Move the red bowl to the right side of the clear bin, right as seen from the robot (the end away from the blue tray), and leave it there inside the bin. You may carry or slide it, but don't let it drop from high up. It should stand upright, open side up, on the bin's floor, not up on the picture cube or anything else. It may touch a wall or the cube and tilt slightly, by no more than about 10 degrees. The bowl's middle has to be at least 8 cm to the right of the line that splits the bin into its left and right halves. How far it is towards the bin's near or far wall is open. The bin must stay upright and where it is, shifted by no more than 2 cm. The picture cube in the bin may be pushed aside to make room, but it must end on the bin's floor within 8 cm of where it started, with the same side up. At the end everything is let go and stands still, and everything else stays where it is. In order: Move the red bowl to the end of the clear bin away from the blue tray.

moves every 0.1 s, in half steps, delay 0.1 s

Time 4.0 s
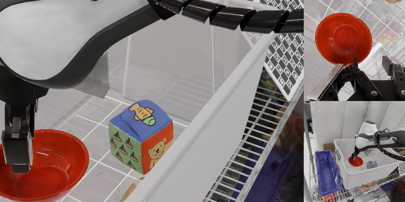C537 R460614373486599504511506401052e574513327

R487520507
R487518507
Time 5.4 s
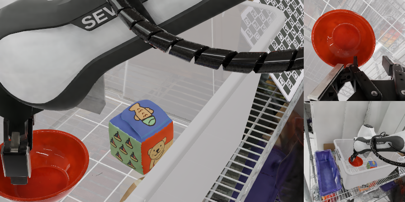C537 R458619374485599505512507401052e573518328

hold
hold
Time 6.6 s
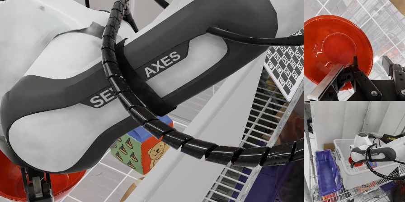C537 R463635372495599510530511405052e570525326

R505508510502500496460
R505500508502500496460
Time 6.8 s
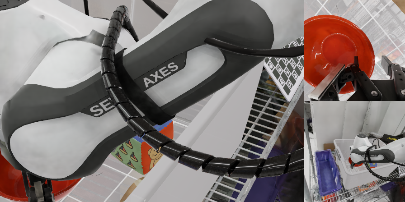C537 R463637373495599511530512405040e570526326

R507496507502500496460
R507494507502500496470
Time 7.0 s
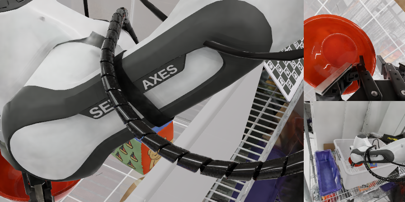C537 R463637373495599511530512405021e570527326

R508496505502502496479
R510480503500502496485
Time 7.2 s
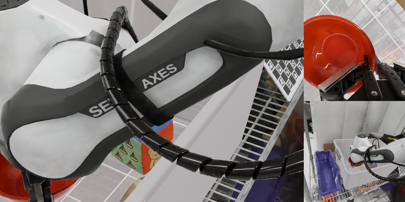C537 R462636374494599512530513406013e570527326

R512468497500502494486
R512446495498502496487
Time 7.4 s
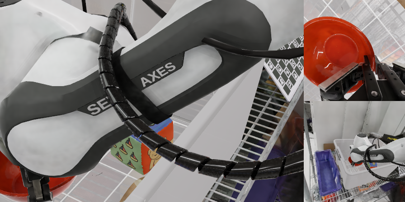C537 R462635374495599512530513406012e570526326

R510426495498502496488
R510440495498502498490
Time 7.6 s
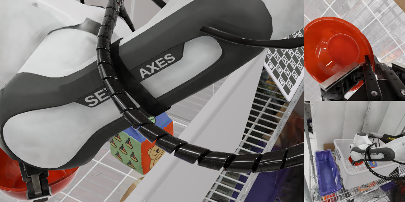C537 R462631374496599513530513406008e570524326

R511460493498502498492
R513478489496500500492
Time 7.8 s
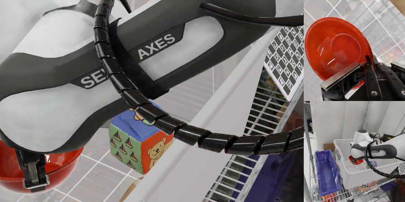C537 R462627375496599513530514406008e570523326

R513488489496500500492
R513488489
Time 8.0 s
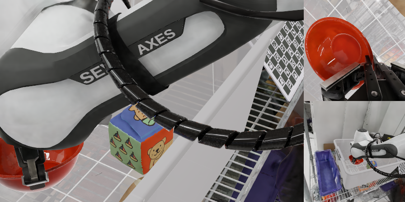C537 R462627375497599513530513406008e570522326

R511486491
R511486491
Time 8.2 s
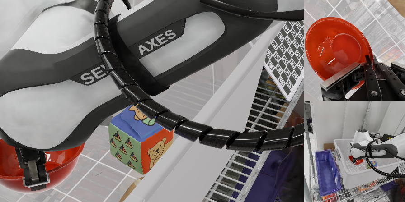C537 R463627374497599513530513406008e570522325

R509490493
R506494495
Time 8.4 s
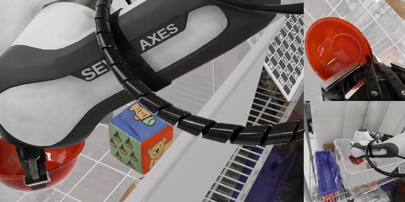C537 R463626374497599512530513406008e571520325

hold
hold
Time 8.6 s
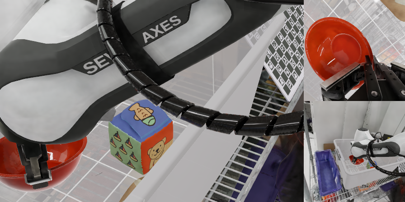C537 R464625373497599512530512405008e571519325

R496504502
R494504501
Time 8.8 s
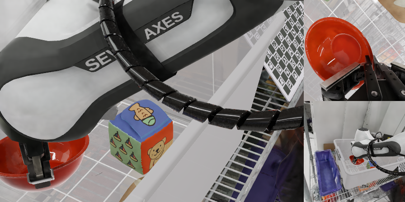C537 R465625373498599511530512405008e571518326

R492504499
R492502499
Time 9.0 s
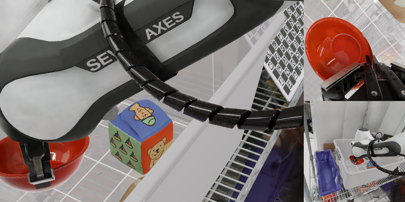C537 R464625373497599511530512405008e571518326

R494502500
R496504502
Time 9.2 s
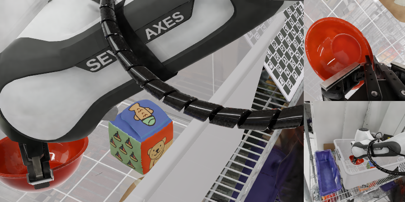C537 R464625373497599511530512405008e571518326

R498504504
R498504504
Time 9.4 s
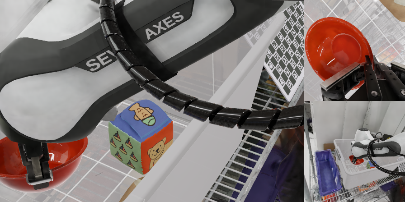C537 R464625373497599511530512405008e571519326

R498504502
R496504502
R496504502
R496502502
R496500502
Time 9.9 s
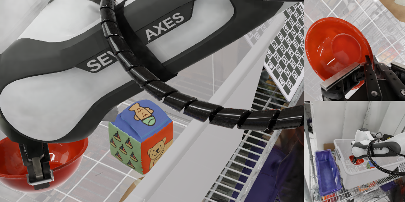C537 R464626373497599511530512405008e571519326

R496500502
R496498502
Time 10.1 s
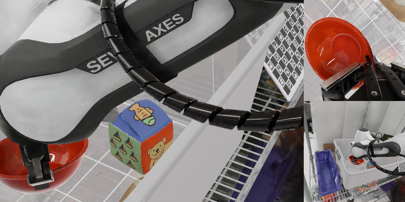C537 R464626373497599511530512405008e571519326

hold
hold
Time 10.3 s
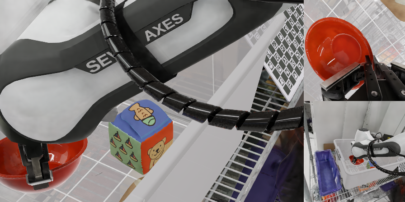C537 R464626373496599511530512405008e571519326

hold
hold
